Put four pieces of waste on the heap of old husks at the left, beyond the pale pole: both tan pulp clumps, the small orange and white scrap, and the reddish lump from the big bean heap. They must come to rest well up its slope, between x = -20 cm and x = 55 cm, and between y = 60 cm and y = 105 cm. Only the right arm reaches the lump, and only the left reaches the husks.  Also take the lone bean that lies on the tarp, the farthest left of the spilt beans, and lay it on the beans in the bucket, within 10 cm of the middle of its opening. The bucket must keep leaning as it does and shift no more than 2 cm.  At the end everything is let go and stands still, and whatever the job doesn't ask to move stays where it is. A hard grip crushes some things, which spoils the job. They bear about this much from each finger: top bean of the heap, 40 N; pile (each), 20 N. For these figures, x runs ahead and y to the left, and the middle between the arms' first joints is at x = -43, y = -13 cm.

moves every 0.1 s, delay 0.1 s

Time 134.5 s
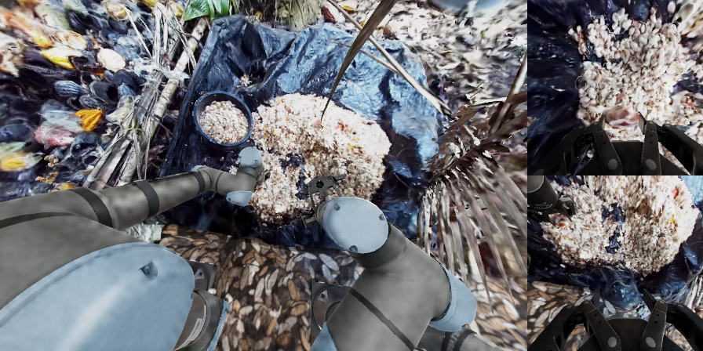C568 R547633268519597518593477528084 L483686310500600500580500560063

L433440497498497500490
L447455497
L444455497499497500490
L442454496499497499490
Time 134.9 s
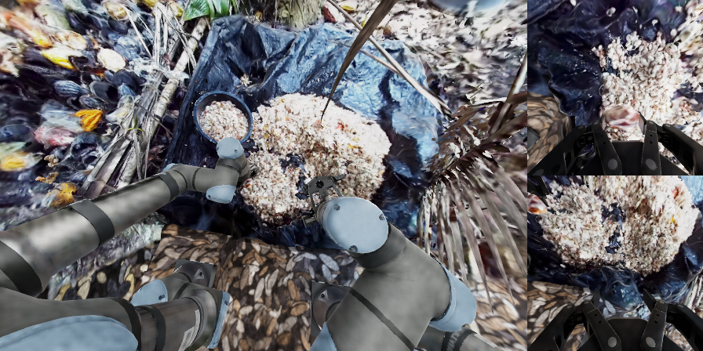C568 R547633268519597518593477528084 L469672309500600498579501562063

L436450496499497499490
L431445496499497499490
L428443496498497499490
L444456497
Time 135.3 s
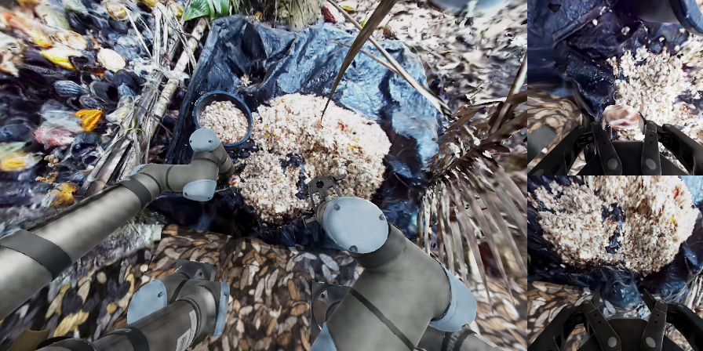C568 R547633268519597518593477528084 L455660308501600497577501564063

L444455497
L442453498499498500490
L436448498499497500490
L431444498499497500490
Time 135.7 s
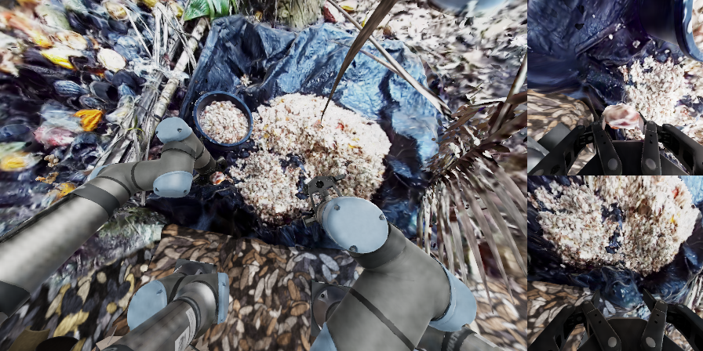C568 R547633268519597518593477528084 L440649307502600496576501565063

L445456498
L444455497499497500490
L442453497
L436448497499497500490
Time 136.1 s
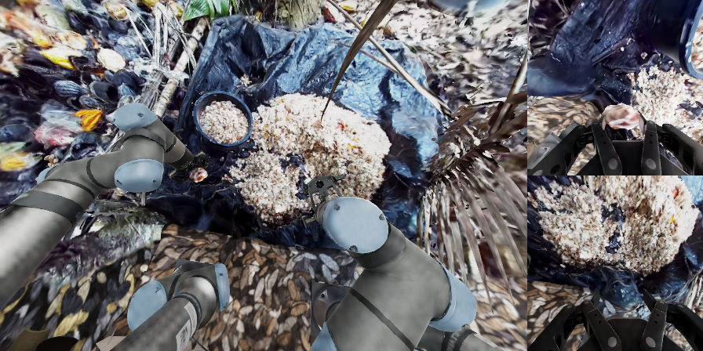C568 R547633268519597518593477528084 L426637306502600495574502567063

L430444497498497499490
L445456498
L443454498
L442453498499497500490
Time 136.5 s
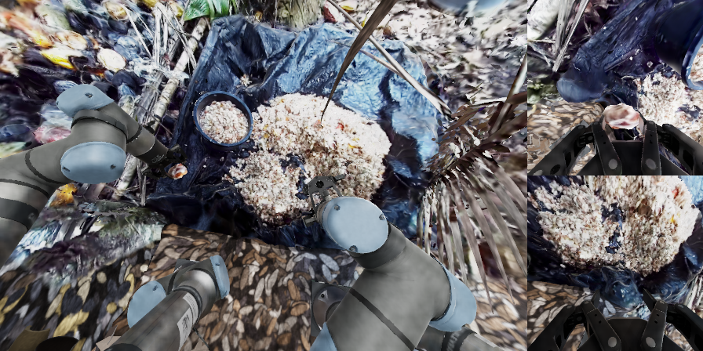C568 R547633268519597518593477528084 L411626305503600494573502569063

L435448497499497500490
L430444497499497500490
L445456497
L443455497499498500490
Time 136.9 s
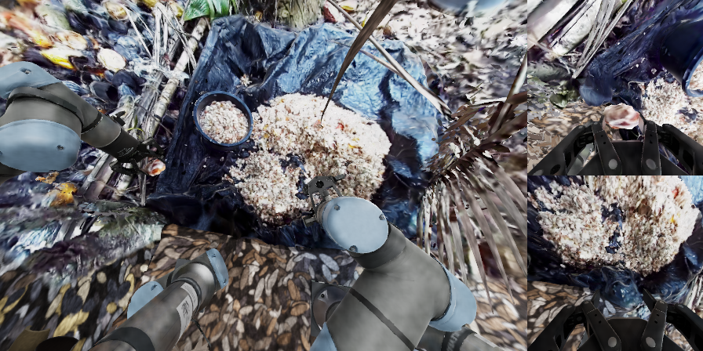C568 R547633268519597518593477528084 L397614305503600493571503570063

L441454497498497500490
L436449497498497500490
L431445497498497499490
L433447497498497499490
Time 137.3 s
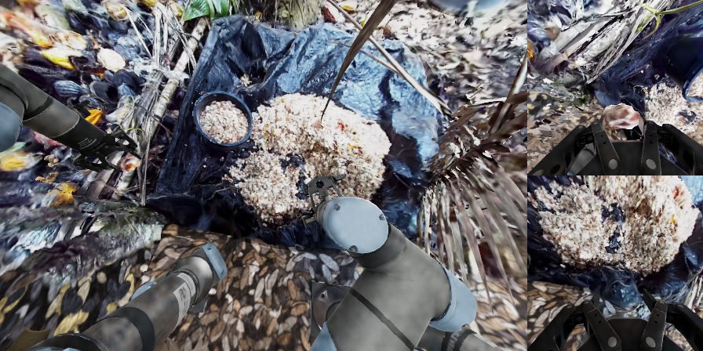C568 R547633268519597518593477528084 L383603304503600492570504572063

L437450497
L447459498
L457466498
L470477499
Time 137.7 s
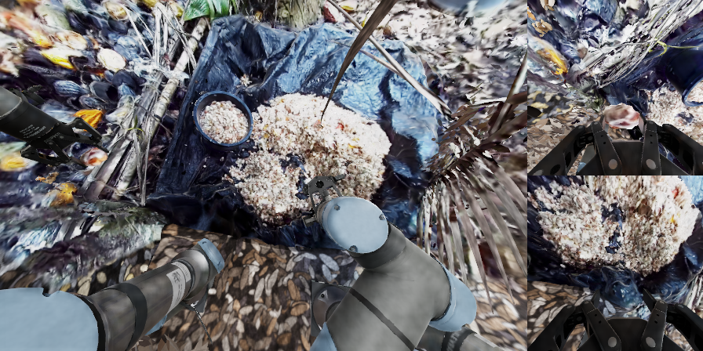C568 R547633268519597518593477528084 L368591303504599491568504573063

L481486500
L489493500
L494497500
L497499500
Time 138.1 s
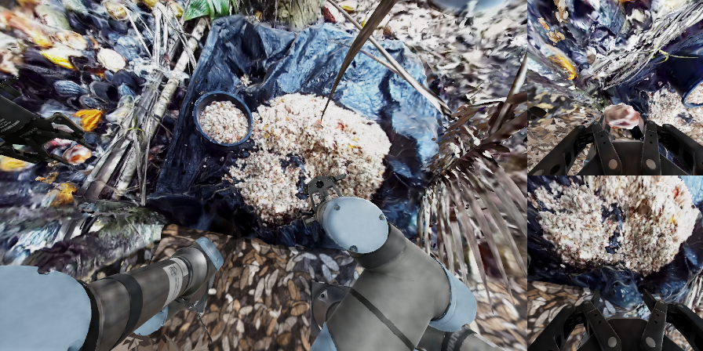C568 R547633268519597518593477528084 L363586303505599490568504573063

L498499500
hold
hold
hold
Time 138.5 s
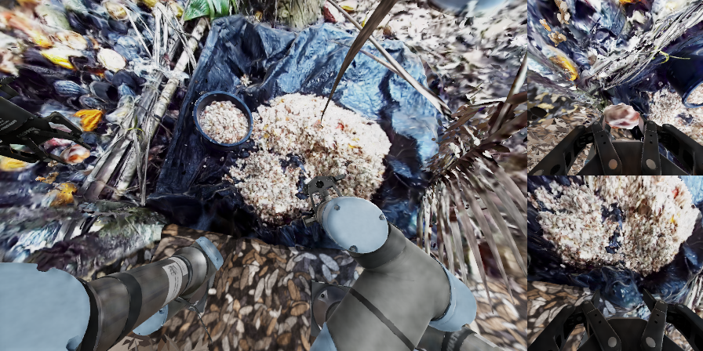C568 R547633268519597518593477528084 L362586303504599490568504573063

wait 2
L495501503
L478500509500499499490
L451501518499500499490
L418504527499500498490
L387510532498500497490
L403510526499500497490
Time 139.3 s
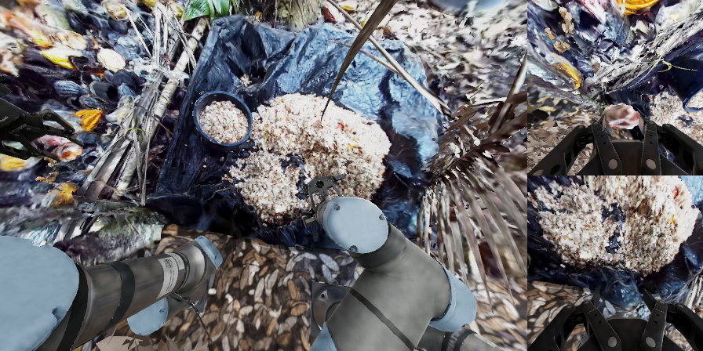C568 R547633268519597518593477528084 L352586306505599490568504573063

L383519524499501496490
L367531519499501495490
L391527513499501496490
L375539507499501496490
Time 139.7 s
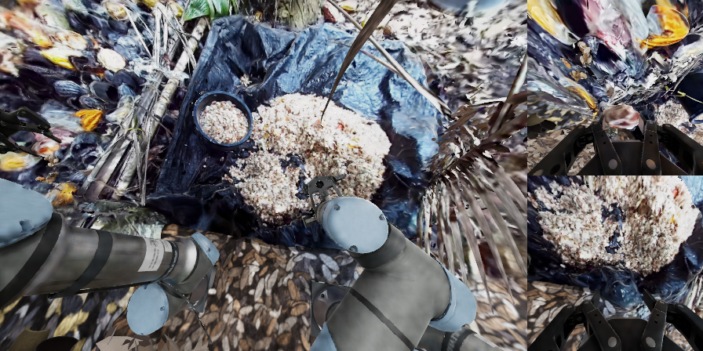C568 R547633268519597518593477528084 L324590313508599489568503573063

L368549498499501495490
L394542496499501496490
L390550489500501496490
L396553483500501496490
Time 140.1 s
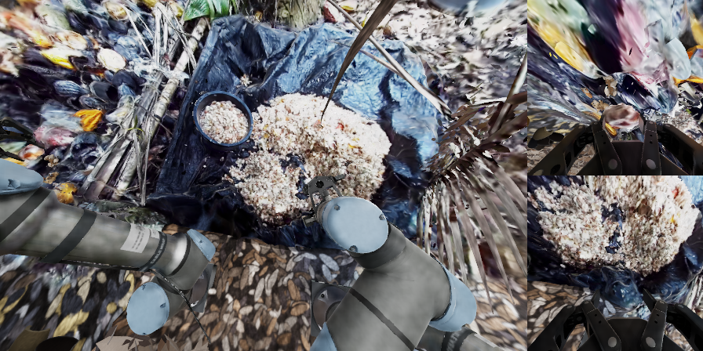C568 R547633268519597518593477528084 L295600313512599488569501572063

L403553480500501496490
L422545481500501497490
L447532486
L468520491
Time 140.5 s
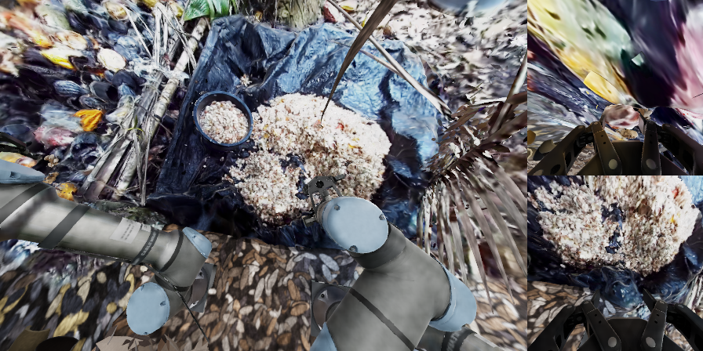C568 R547633268519597518593477528084 L272612309515598488570498572063

L483511495
L492505497
L496503498
L498501499
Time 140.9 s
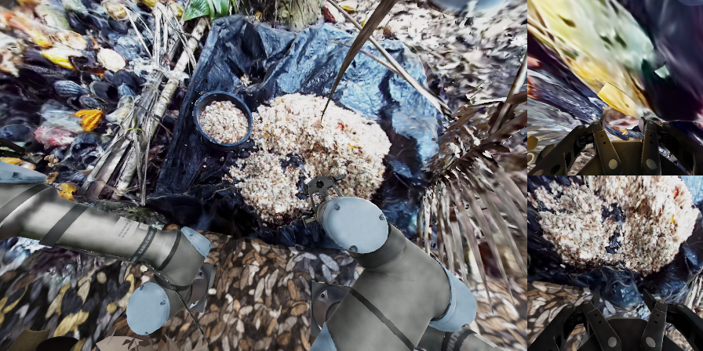C568 R547633268519597518593477528084 L267615308515598488570498572063

hold
hold
hold
L501500500500500500517
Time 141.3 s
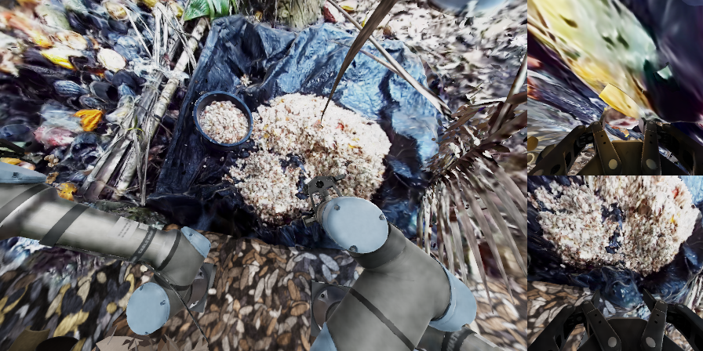C568 R547633268519597518593477528084 L266615307515598488570498572063

L501500500500500500517
L500489501500500500517
L500478502500500500517
L513464502501500502513
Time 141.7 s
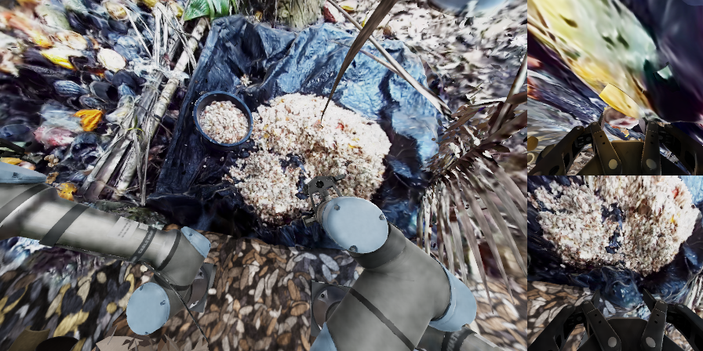C568 R547633268519597518593477528084 L266615307515598488570498572073

L527454501503500503500
L545450500504500505500
L559446498505500506500
L568448496506500507500
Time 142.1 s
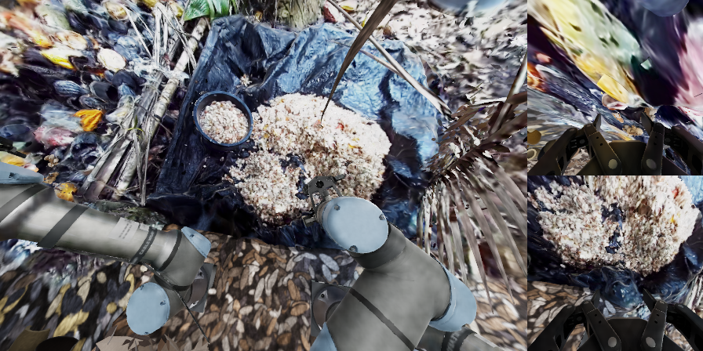C568 R547633268519597518593477528084 L271605307513599489570498572079

L574449495506500507500
L576451495506500507500
L559463496505500506500
L559464496505500506500
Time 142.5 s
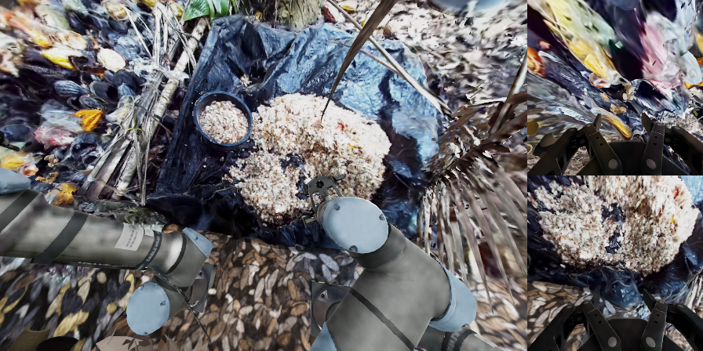C568 R547633268519597518593477528084 L288593306508600494570499572079

L554467496505500505500
L554466496504500505500
L547470497504500505500
L540475497503500504500
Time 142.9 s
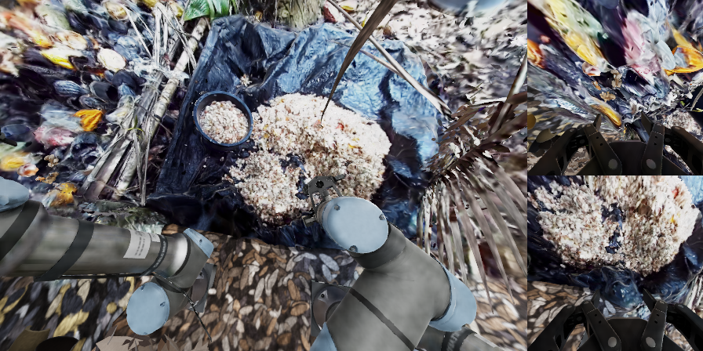C568 R547633268519597518593477528084 L301585306503600498570499572079

L528483498502500503500
L518489499
L510494500
L505497500
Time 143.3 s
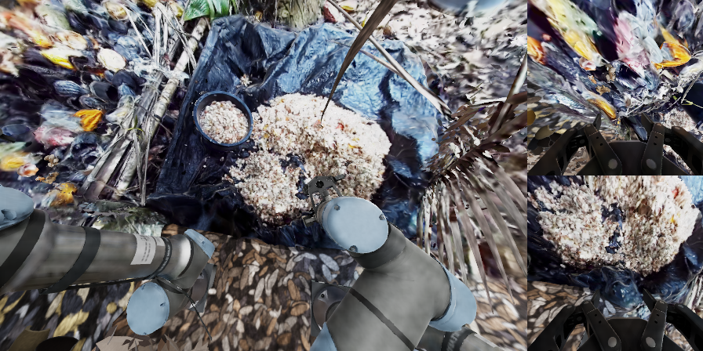C568 R547633268519597518593477528084 L308580305500600499570500572079

L503498500
L502499500
hold
hold
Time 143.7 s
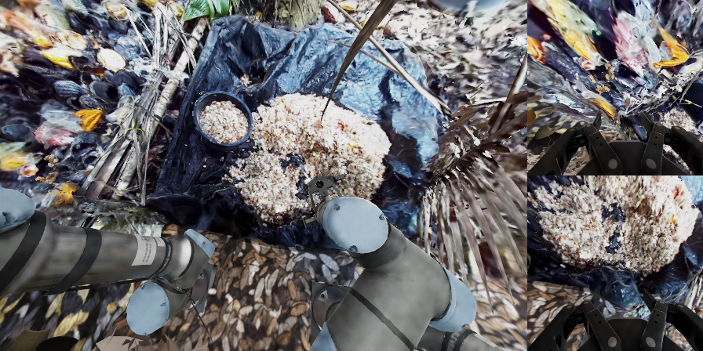C568 R547633268519597518593477528084 L309579305500600500570500572079

hold
hold
hold
hold
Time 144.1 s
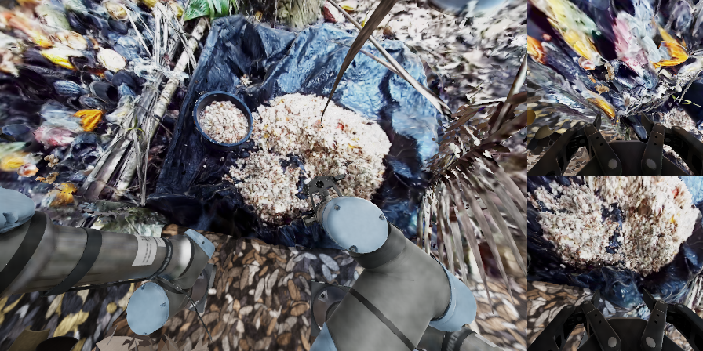C568 R547633268519597518593477528084 L309579305500600500570500572079

hold
hold
hold
hold
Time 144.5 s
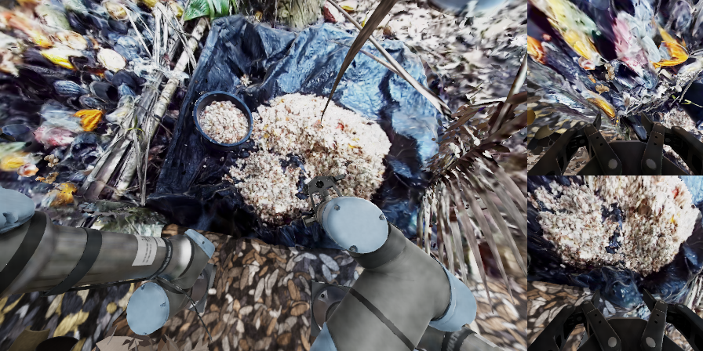C568 R547633268519597518593477528084 L309579305500600500570500572079

hold
hold
hold
hold
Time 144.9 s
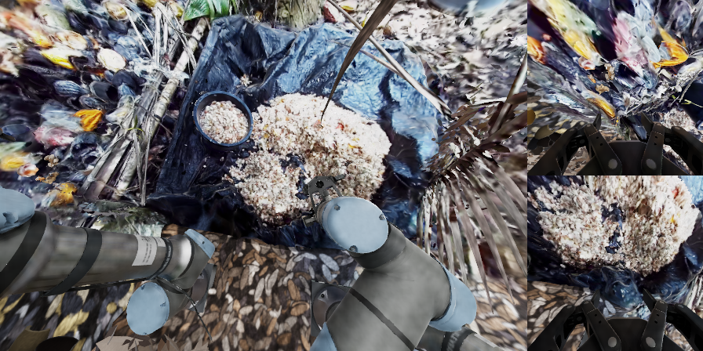C568 R547633268519597518593477528084 L309579305500600500570500572079

done
